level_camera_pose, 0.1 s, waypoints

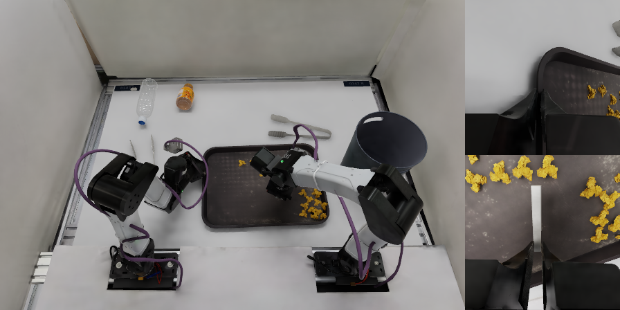R 131 888 393, 16 92 36, 89 2 -46, 8. L -123 924 523, 29 41 86, 79 -62 3, 7. Camera 945, -2 86 52, 100 2 0
R533722348516592536589502454008 L469731381529541586579438503007

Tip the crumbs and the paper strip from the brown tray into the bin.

R523722356512592538589507455000 L469732380530542586579439503000
